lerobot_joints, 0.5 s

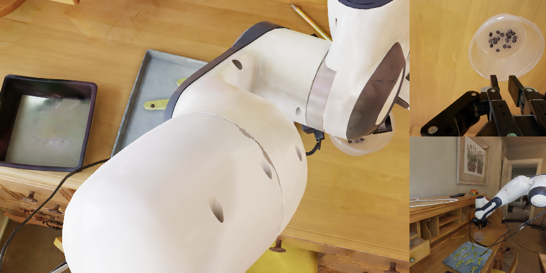R joints 20 45 -43 -96 17 139 59, 668 -261 123, 4 -33 -94, 99 14 -1, 16. Camera 323 -14 843, 36 3 -93, 8 -100 0
{"j1.pos": 19.7, "j2.pos": 44.8, "j3.pos": -43.5, "j4.pos": -96.3, "j5.pos": 16.5, "j6.pos": 138.9, "j7.pos": 58.9, "grip.pos": 19}

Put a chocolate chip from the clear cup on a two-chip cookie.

{"j1.pos": 16.4, "j2.pos": 52.5, "j3.pos": -42.6, "j4.pos": -90.3, "j5.pos": 19.3, "j6.pos": 139.8, "j7.pos": 61.3, "grip.pos": 19}
